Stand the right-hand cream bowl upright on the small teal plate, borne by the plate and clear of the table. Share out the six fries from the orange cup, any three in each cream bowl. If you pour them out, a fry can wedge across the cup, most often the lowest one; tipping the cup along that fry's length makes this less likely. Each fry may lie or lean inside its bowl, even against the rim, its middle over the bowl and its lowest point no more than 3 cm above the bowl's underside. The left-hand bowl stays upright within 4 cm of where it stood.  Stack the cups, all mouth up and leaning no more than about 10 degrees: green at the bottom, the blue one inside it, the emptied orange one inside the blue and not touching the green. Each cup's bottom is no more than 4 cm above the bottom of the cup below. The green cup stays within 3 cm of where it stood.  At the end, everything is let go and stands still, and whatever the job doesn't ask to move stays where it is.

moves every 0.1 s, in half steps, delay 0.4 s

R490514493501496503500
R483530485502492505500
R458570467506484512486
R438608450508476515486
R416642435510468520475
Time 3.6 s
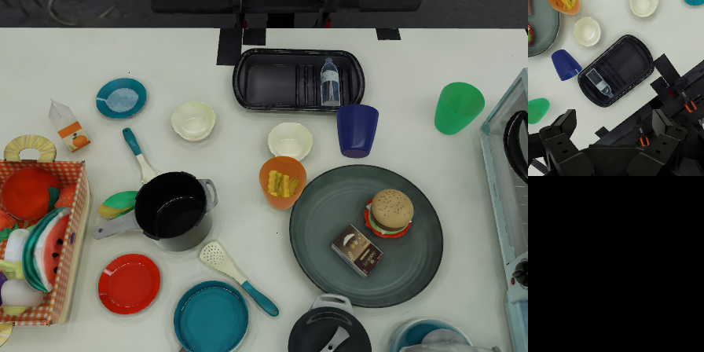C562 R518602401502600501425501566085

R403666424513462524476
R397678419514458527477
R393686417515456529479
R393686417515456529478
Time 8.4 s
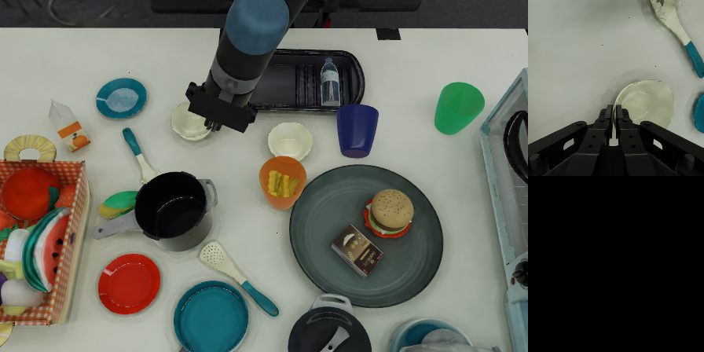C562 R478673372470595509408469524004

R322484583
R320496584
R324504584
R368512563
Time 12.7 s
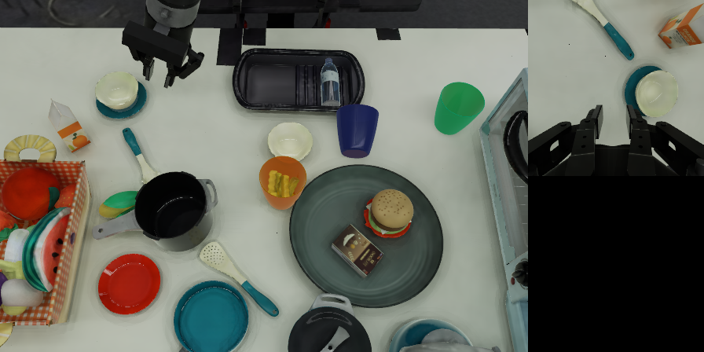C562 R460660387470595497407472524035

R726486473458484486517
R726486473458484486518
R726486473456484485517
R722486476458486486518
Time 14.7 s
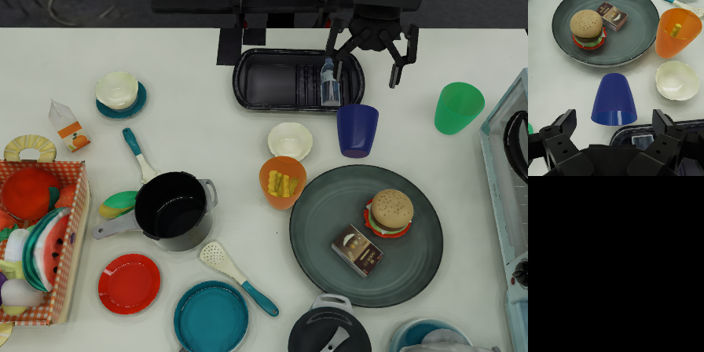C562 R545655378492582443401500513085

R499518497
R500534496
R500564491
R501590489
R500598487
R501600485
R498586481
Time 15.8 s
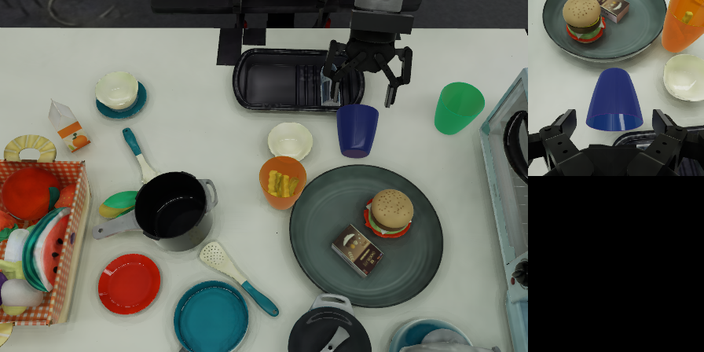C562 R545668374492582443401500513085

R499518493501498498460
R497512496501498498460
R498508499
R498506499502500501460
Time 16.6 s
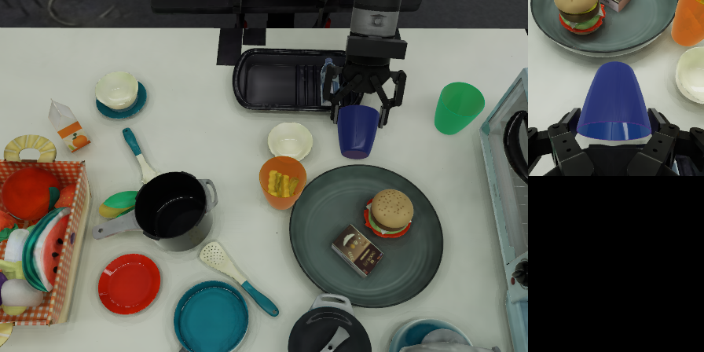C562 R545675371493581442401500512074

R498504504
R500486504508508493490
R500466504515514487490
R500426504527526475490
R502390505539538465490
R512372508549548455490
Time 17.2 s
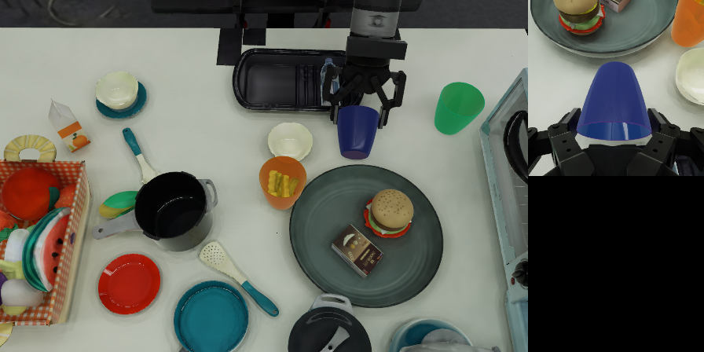C562 R544675371493582442401500512074

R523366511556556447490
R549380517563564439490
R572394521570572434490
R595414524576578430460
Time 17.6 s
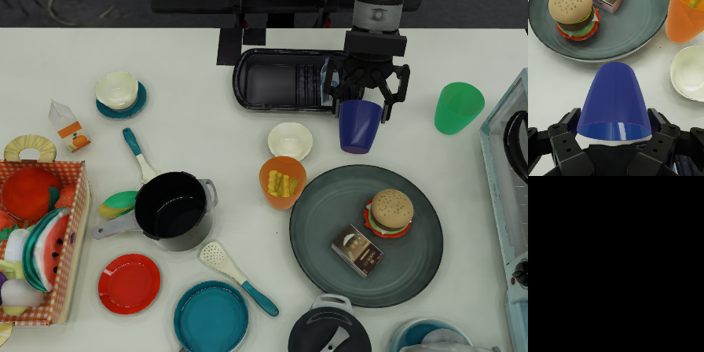C562 R545668371496587451402507521074

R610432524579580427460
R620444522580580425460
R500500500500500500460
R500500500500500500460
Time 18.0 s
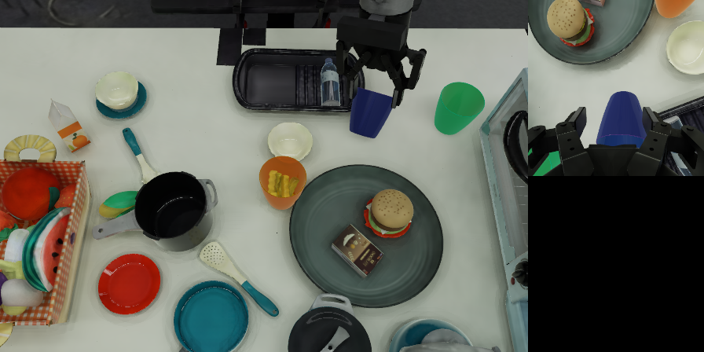C562 R551653372511597476417522551058

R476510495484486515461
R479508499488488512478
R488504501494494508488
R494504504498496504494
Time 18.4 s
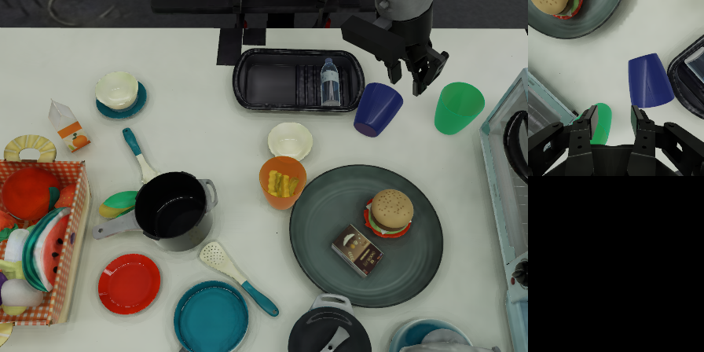C562 R561649374528596493435524572023

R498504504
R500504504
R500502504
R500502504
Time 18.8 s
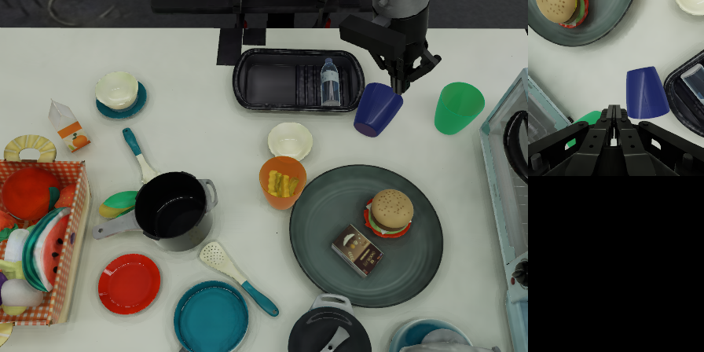C562 R558649373523597489431524568001

hold
hold
hold
hold
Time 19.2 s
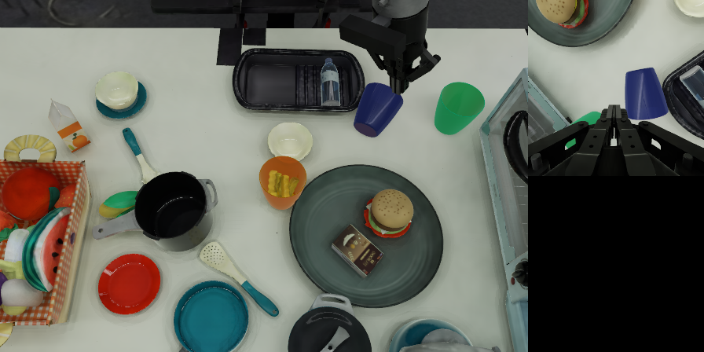C562 R558649373523597489430524567001

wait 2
R500502504497498507514
R500504509495494515505
R500512522488486534534
R501518536481478553534
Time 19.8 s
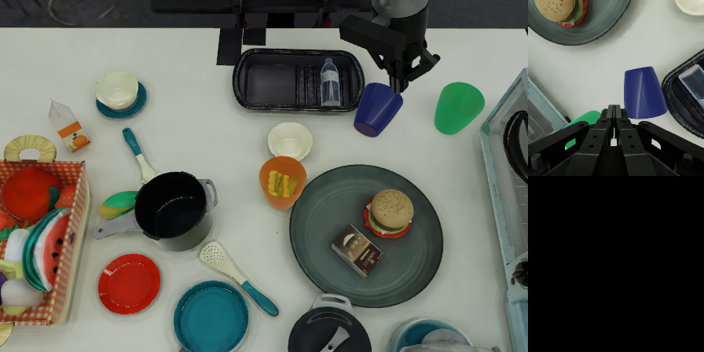C562 R558650374523597490430524567001

R500522547476472568540
R500524555472468577540
R499520553472468576540
R501518549473472569540
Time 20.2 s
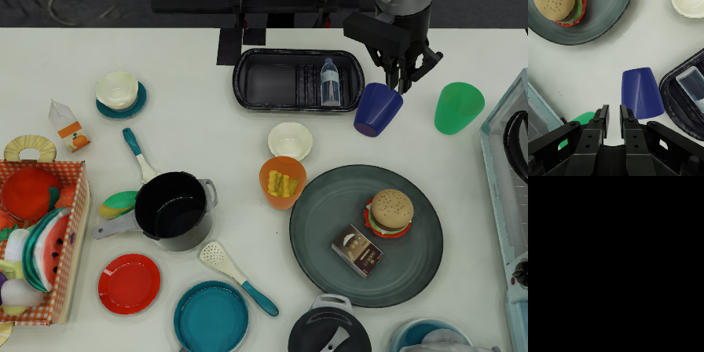C562 R558651375515598488426519564007

R500514538478478554534
R500510527484484541537
R500506518490488526524
R500504509495494515510
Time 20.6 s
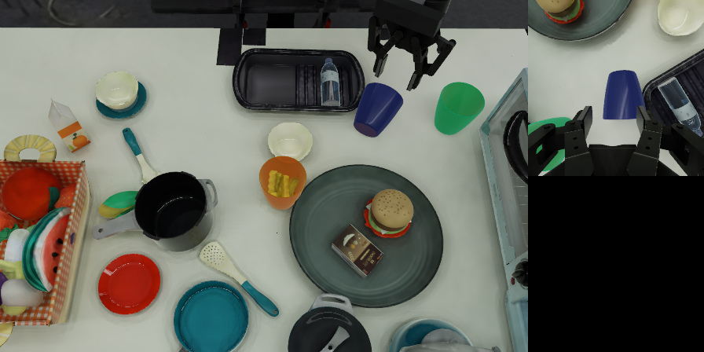C562 R558654382486596477415500552048

R500504504496496509500
hold
hold
hold
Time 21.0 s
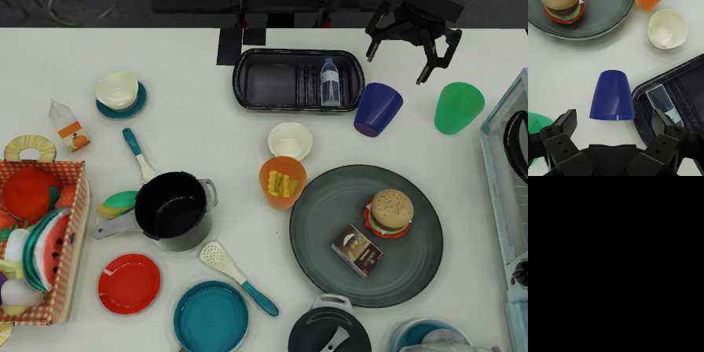C562 R558654385473591470412490547085

hold
hold
hold
hold
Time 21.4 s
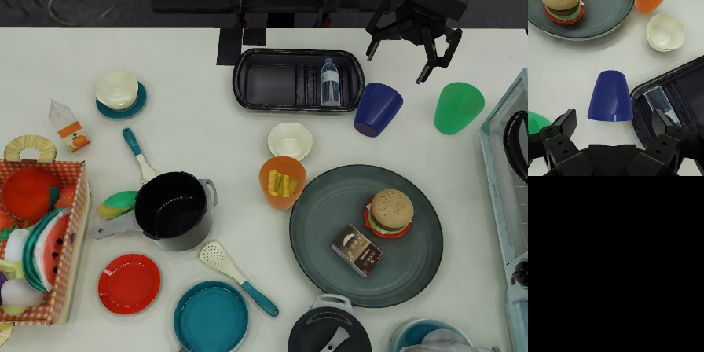C562 R558655385471590468412488546085

hold
R500516500503502499500
R500534500504502497500
R501562498504504495500
R499588497505504494500
R496594494504504495500
R493596492504504495500
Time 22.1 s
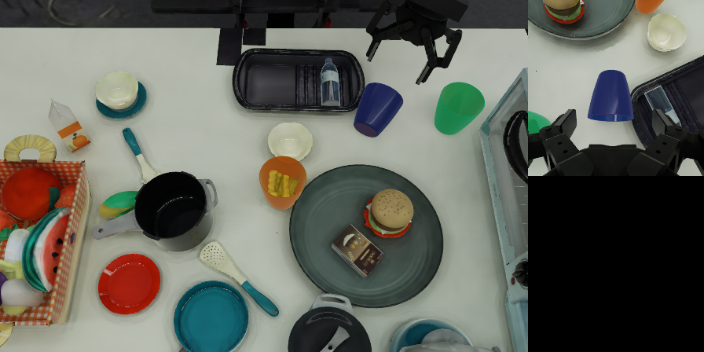C562 R558656385471591469412488546085

R489584490
R486572487
R487554489
R489540490
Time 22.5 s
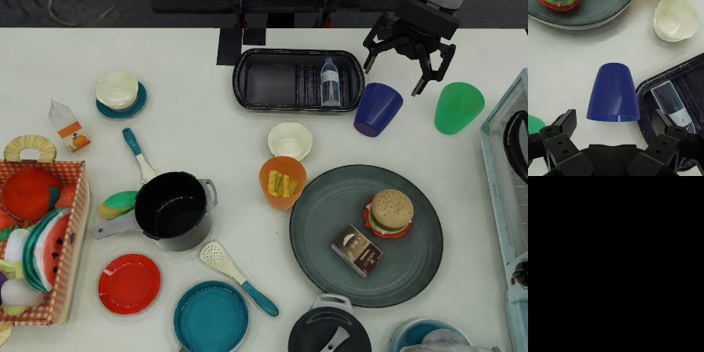C562 R558666385473592471413489547085

R492526494500502500460
R494516495500500500460
R495510497500500500460
R496506498
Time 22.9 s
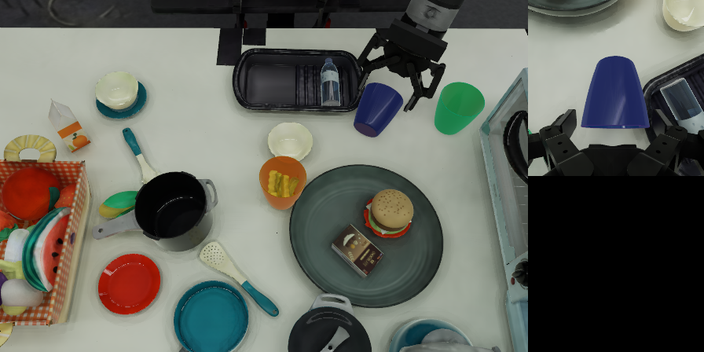C562 R557674384473592472413489548085

R498502499500500500460
R497502501500500500460
R497502501500500500460
hold
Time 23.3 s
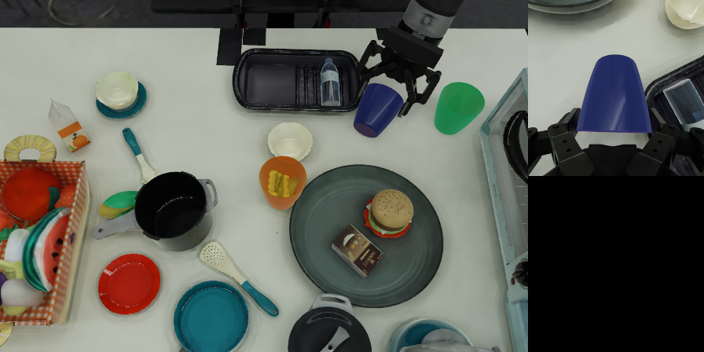C562 R556675383473592472413490548074

hold
hold
R497480501506506492490
R499456502512512484490
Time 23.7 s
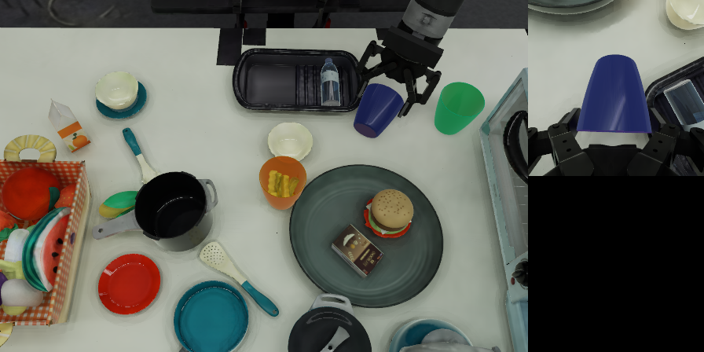C562 R556675383474592471413490548074

R501414503522524468490
R504376502529532454490
R516360499536542440490
R529354496541548429490
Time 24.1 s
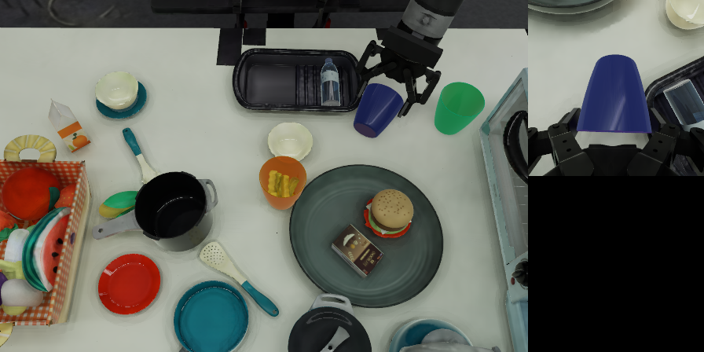C562 R556675383475593473413490549074

R550372493548556419490
R570390489554562411490
R586408484558568403490
R596420480560570398490
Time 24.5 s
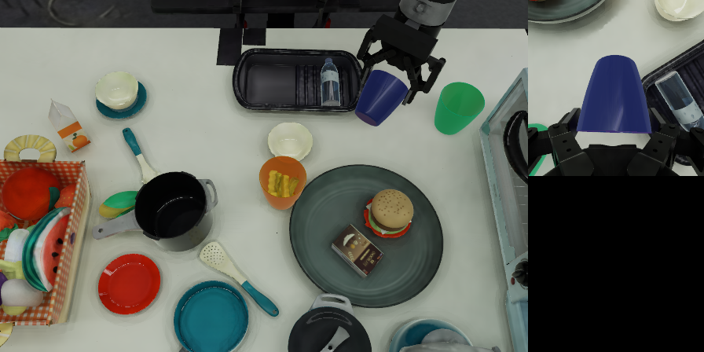C562 R557662384491599488420500559074

R602428473563572397490
R604432473564574395490
R602444469558566403490
R600456468552560414490
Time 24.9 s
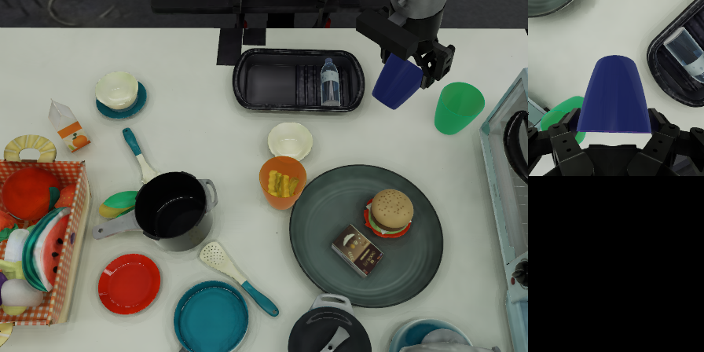C562 R566651383528596509440510579074

R593478467537544438490
R588498469524530458490
R571510477516518477490
R559516484509510486490
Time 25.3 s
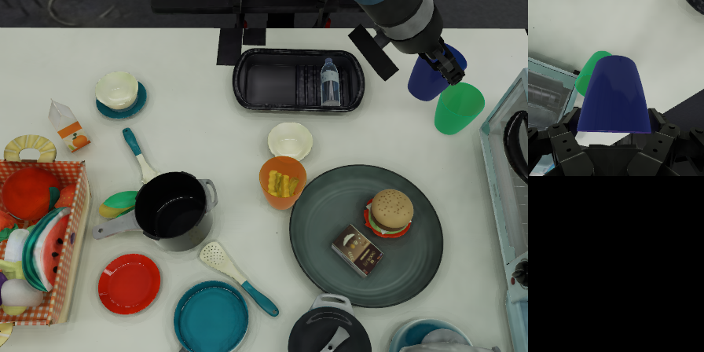C562 R579644381568572517469507595074

R540514490505504494490
R524508496
R514504498
R507502499
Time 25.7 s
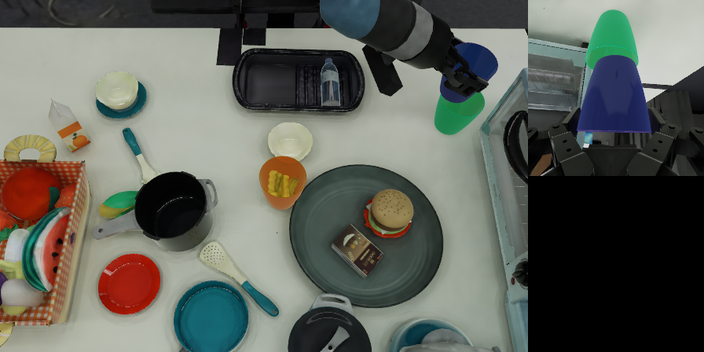C562 R589643377581557514482501598074

R504500500
hold
hold
hold
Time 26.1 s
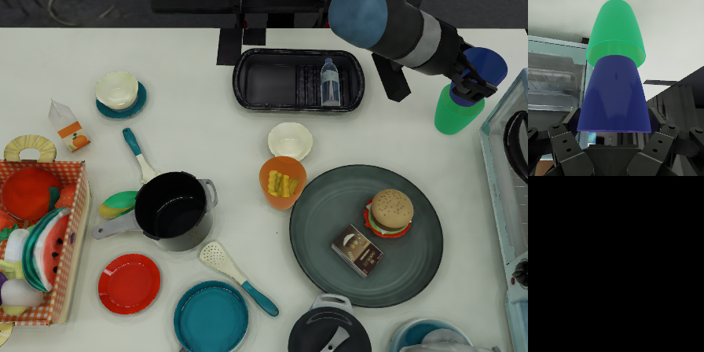C562 R591645377582556514483500598074

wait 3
R498514499
R499530502498500499490
R499556502
R497576505496500498490
R497580505
R497578505
R497560505
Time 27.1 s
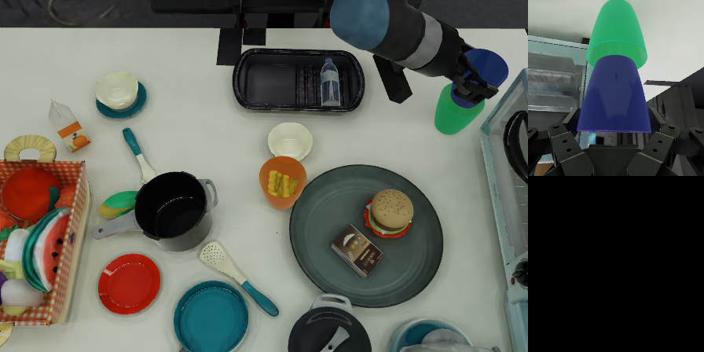C562 R592646377582556514482501598074

R497546505
R497530505500500500514
R498520504502500501511
R498514504502500501511
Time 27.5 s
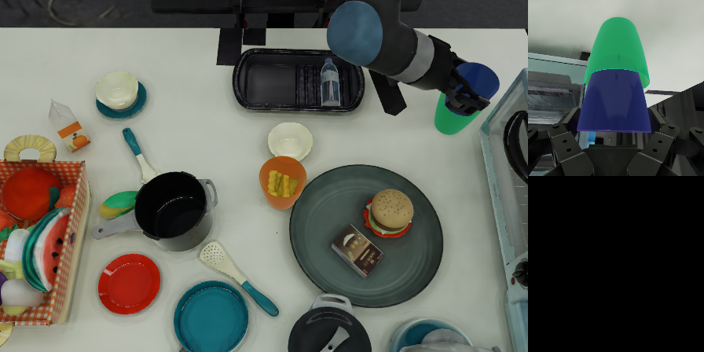C562 R592655377582556513482502598074

R498510504502502501511
R498506504502502501507
R498504504
R498504504
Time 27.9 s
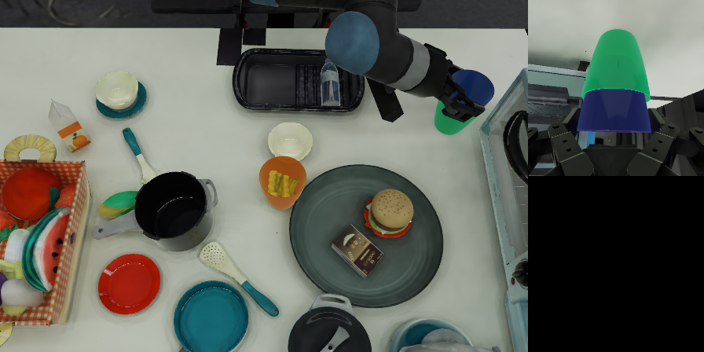C562 R592659377582556513482503598077

R498502504
hold
hold
hold
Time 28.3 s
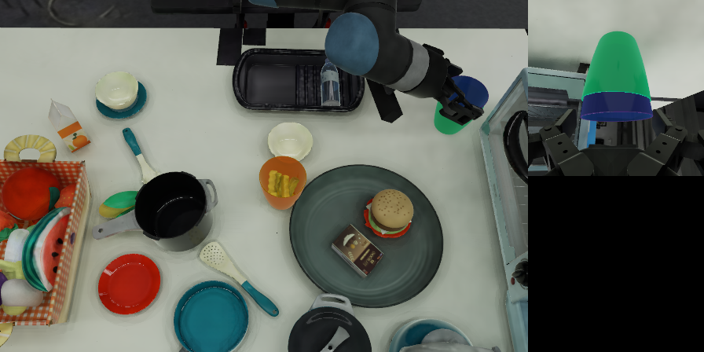C562 R592659377582556513483502598085

hold
hold
R490490497
R480482495
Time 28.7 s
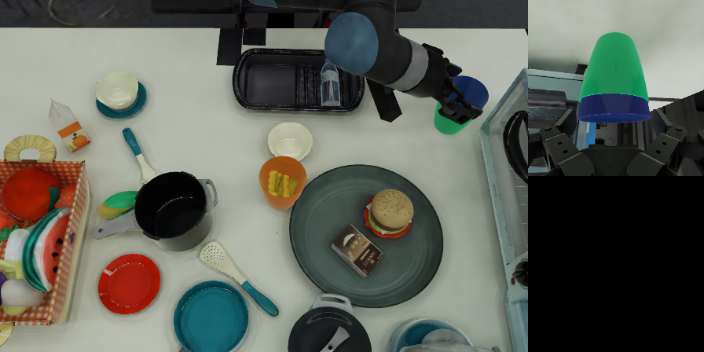C562 R592659378582556513483501599085

R455462492497498501500
R432444485
R407440477482490514500
R390444469468484525500
R376460462449472542500
R367476454434464555500
R361488448421456566500
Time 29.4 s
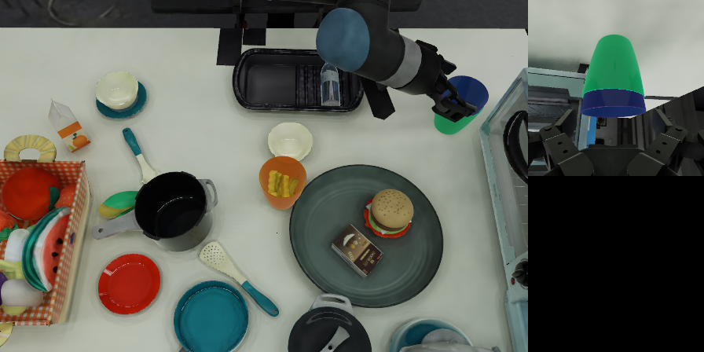C562 R586655377581557514482502598085

R358494445414454572500
R355496441411452575500
R355498441410450576500
R355498441409450578500
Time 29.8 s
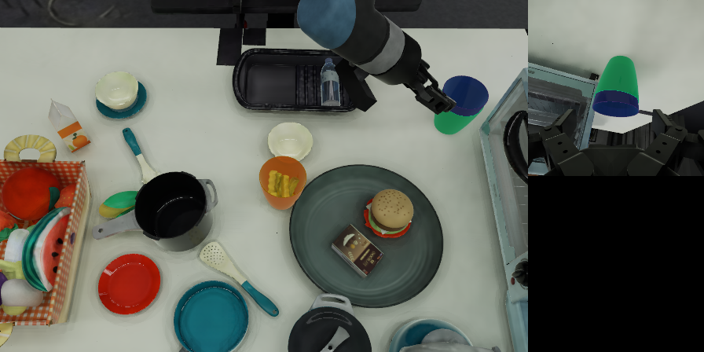C562 R573652374571569510472515595085

R355498441409450578500
R357496442409450578500
R357496442409452578500
R358494445409452578500
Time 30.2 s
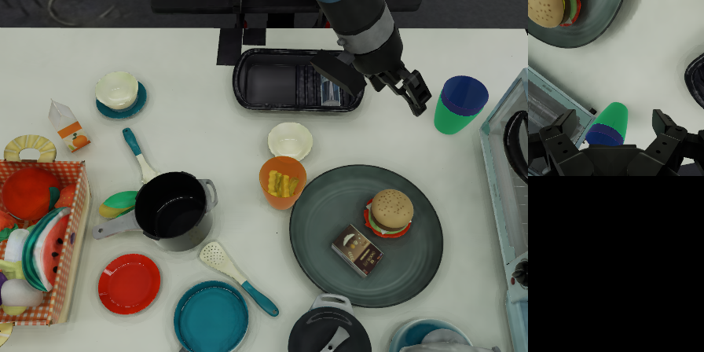C562 R554652366543589490443536574085

R358494445409452578500
R361494448412452577500
R364494450414454576500
R380492458422458569500
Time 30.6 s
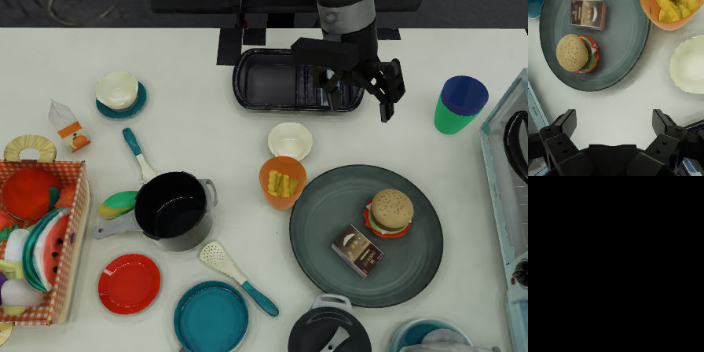C562 R539652360522591465421538548085

R396492463430462562500
R422494473446470547500
R442496481460478536500
R463498489475486524500
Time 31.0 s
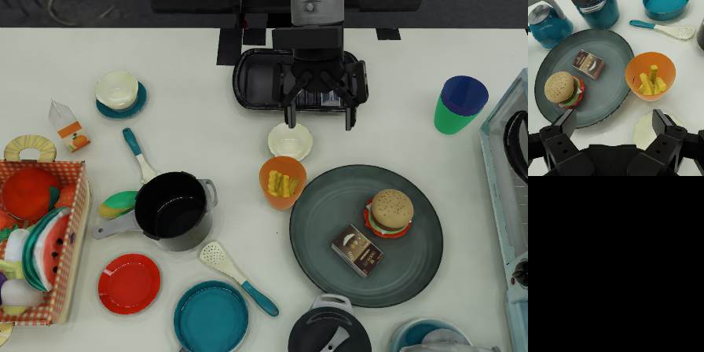C562 R520652352504573432403520516085

R478500494484492515500
R490500497492496507500
R496500498496498505500
hold
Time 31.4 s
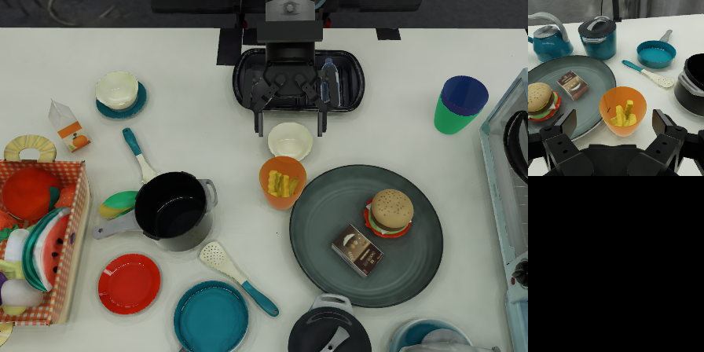C562 R511651348500557418400503502085

hold
hold
hold
hold
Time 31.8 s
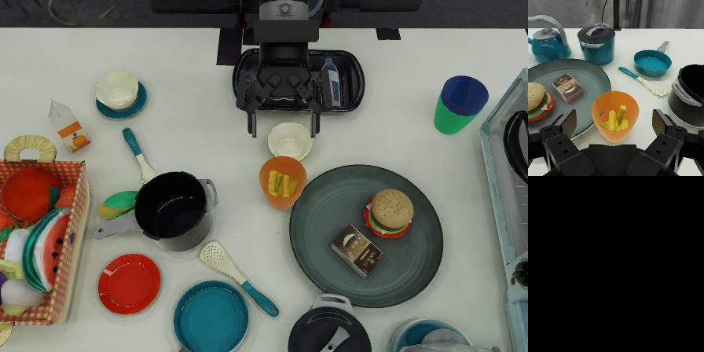C562 R509651348500555416400500500085

hold
R502514492
R501526485
R501550470
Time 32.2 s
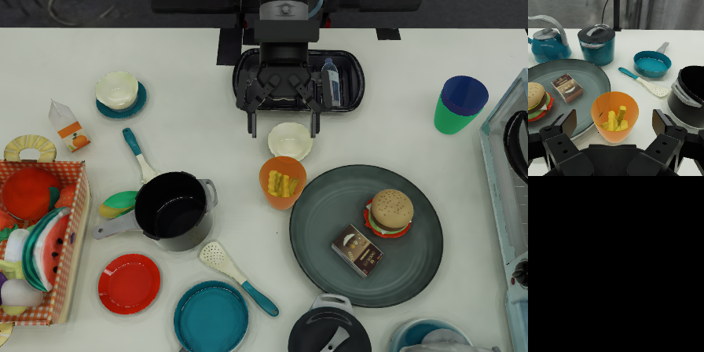C562 R509652348499554416400499500085

R500568458
R501574452
R500574449
R501562452
R500554453
R502538463
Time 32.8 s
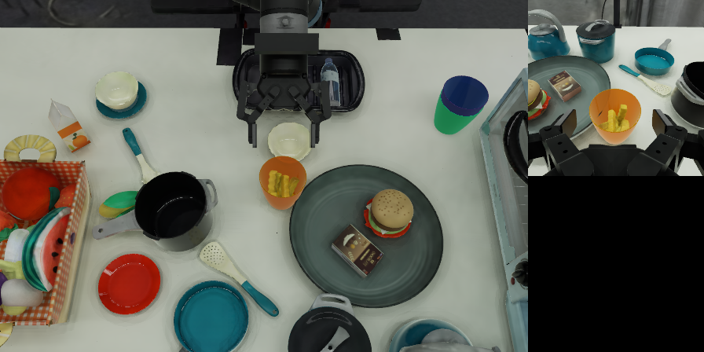C562 R509658345499555416400499500085

R500528471
R501518480500500500460
R500510487500500500460
R500506491500500500460
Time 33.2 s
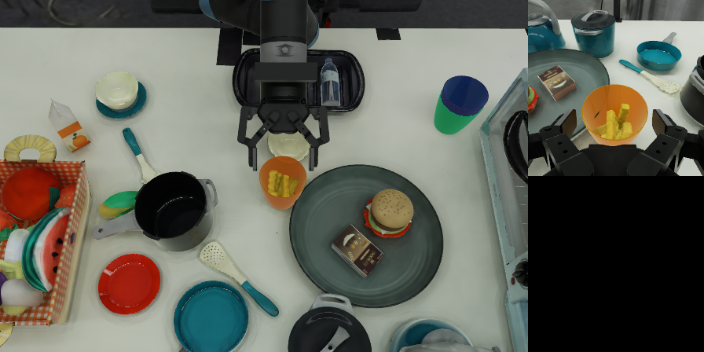C562 R509665339499555416400499500085

R501502494
R502502496501500498460
R502502496501500498460
R501502498501500498460
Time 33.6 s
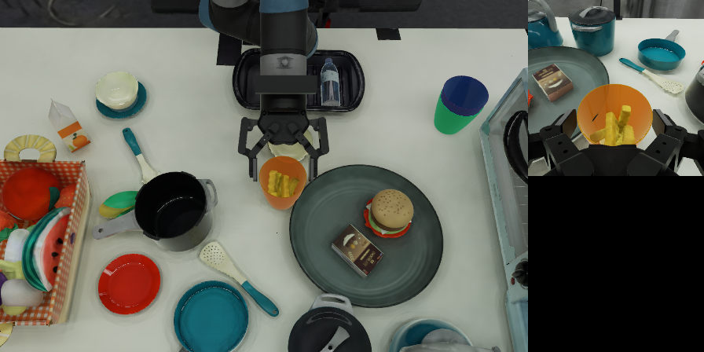C562 R509667337499555416400499500073

hold
hold
hold
R501482498
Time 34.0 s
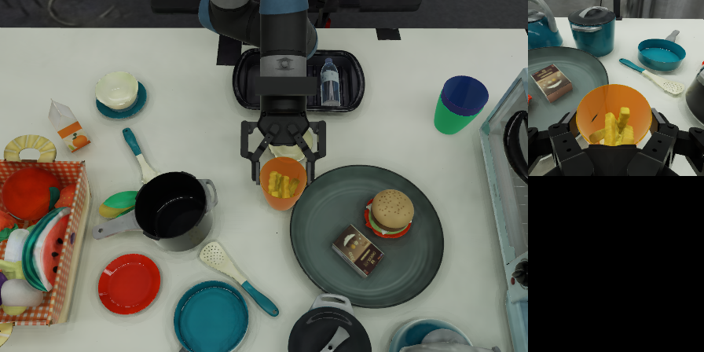C562 R509667337499555416400499500073

R503462499
R503428504
R504398511504500500490
R508406544521504499490
R513420575537508498490
R520450612553512497490
R524472638566516496490
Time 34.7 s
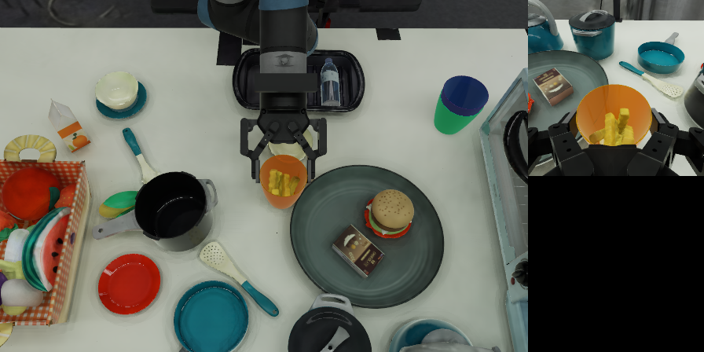C562 R509662337500555416400500500073

R528488658573518495490
R530498668579518493490
R529504661580518494490
R526508653583516493490
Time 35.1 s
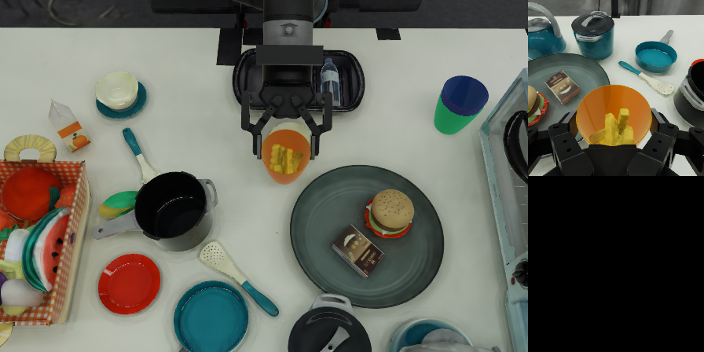C562 R511654345498568426400501504073

R522516626586514492490
R518518600586510492490
R511524565587508491490
R508528539586504488490
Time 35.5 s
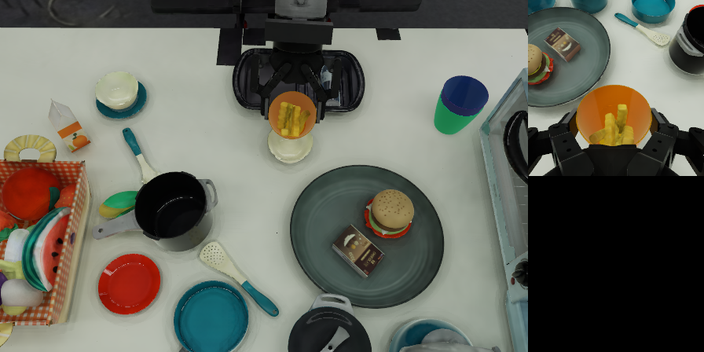C562 R514654364495588453401501512073

R503530517581502488490
R500530504579502487490
R500528496572500488490
R499524493565500489490
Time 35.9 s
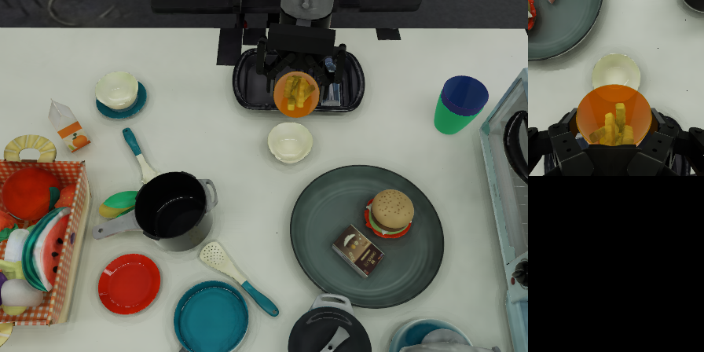C562 R516657375497599487401500516073

R498518490555500491490
R498514490548500492490
R500510491537500493490
R499508493529500496490
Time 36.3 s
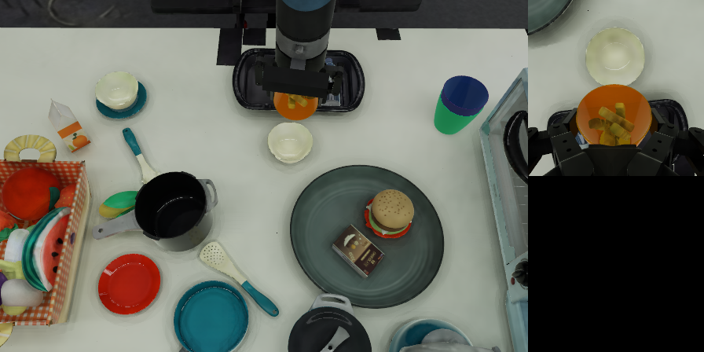C562 R516661376503598519401500516073

R500504496519500498490
R500502496512500499490
hold
hold
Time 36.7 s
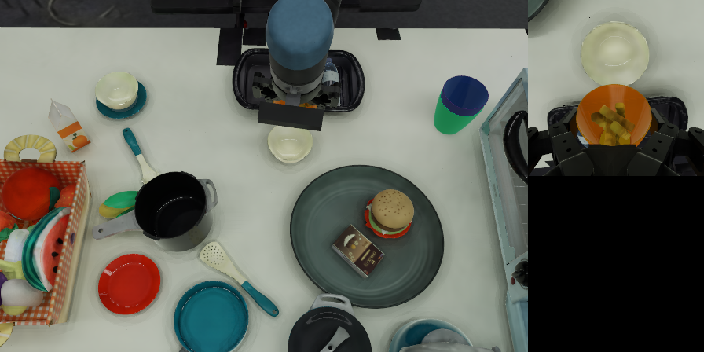C562 R516663375506593536401500516073

hold
hold
hold
hold
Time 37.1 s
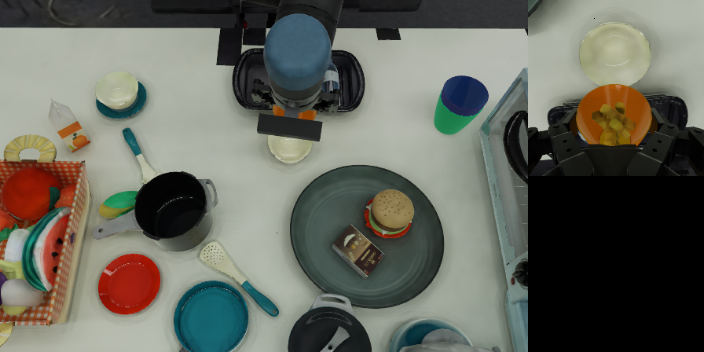C562 R516664374506591542401499516073

hold
hold
R499496497512502497490
R499492493529502494490
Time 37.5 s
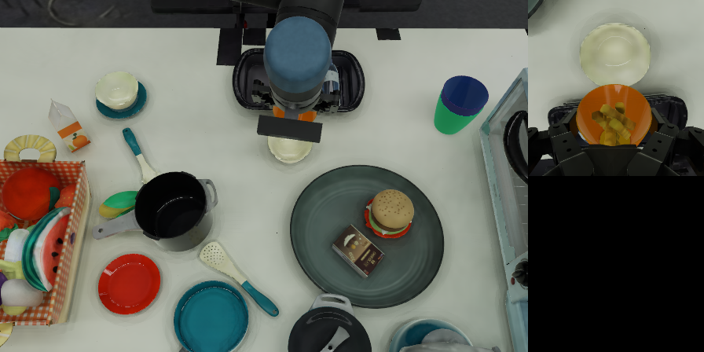C562 R516663374506590542401499516073

R497488488542502491490
R497486483554502490490
R497490488544500492490
R498492490531500495490
R501502503493500501490
R503508512456500508490
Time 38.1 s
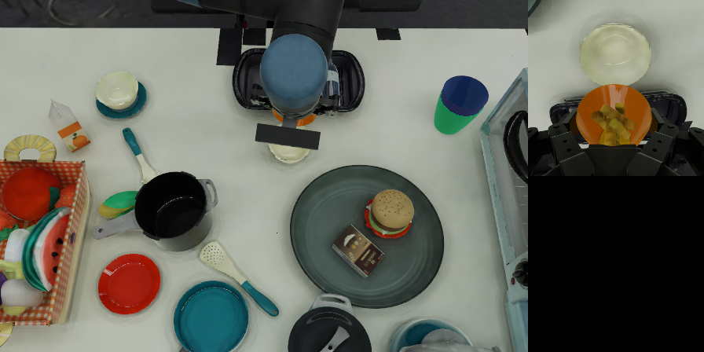C562 R515662373509585553401500517073

R502510514454500509490
R503506512462500506490
R500502509476500504490
R499500506488500501490
